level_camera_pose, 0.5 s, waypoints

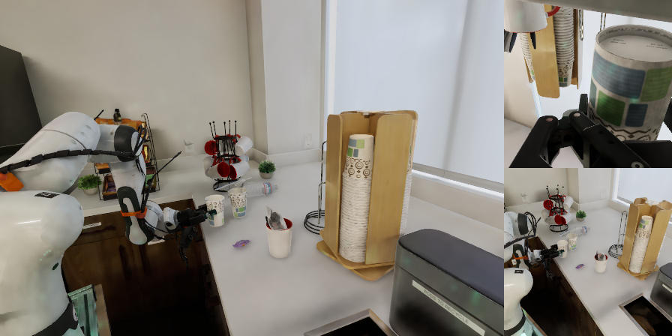R -170 423 930, 96 -29 -5, 6 3 100, 71. Camera 521, -2 27 96, 100 6 0
R458606483596471495506503600071

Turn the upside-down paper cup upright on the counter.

R457613483595470494507502600072
